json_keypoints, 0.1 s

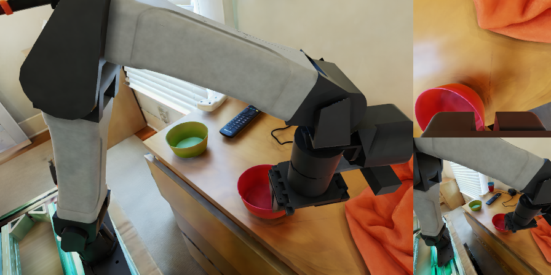R 297 -161 62, 14 19 -97, -46 -86 -24, 1. Camera 100 -357 453, 34 71 -61, 83 -54 -17
{"arm": {"points": [280.1, -184.0, 178.9, 301.8, -152.0, 64.8, 292.2, -170.0, 59.9]}}

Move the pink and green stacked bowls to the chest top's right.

{"arm": {"points": [276.0, -185.9, 174.4, 298.2, -153.6, 60.5, 288.8, -170.6, 55.6]}}
